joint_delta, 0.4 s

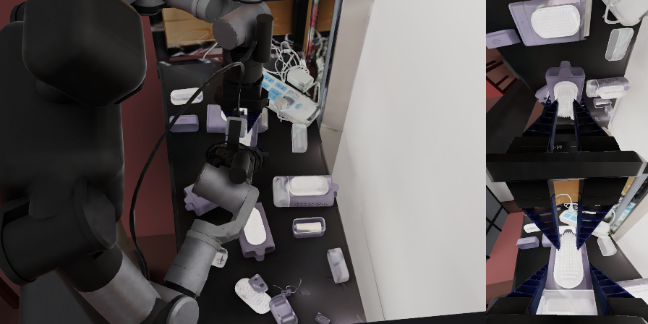R joints -28 -17 46 -102 -43 51 -113, 315 153 113, 21 80 -56, 97 -25 0, 75. L joints -40 59 -33 -110 78 88 -33, 322 179 147, -5 -22 -97, 97 -25 1, 29. Camera 196 -628 1325, 8 52 -85, 99 -16 0

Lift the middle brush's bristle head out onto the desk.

R499499500501500503501460 L503514509504510502512471
